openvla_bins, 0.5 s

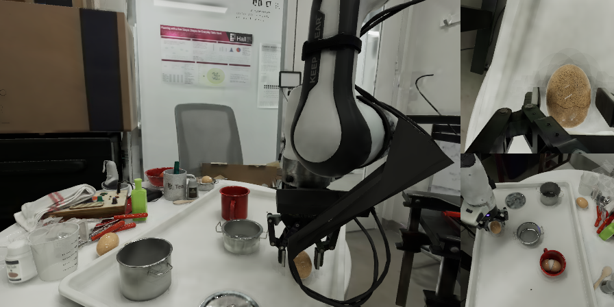R 138 217 505, -2 98 18, -99 -3 10, 62. Camera 331, 1 -98 -18

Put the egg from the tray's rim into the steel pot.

128 128 127 128 128 128 181
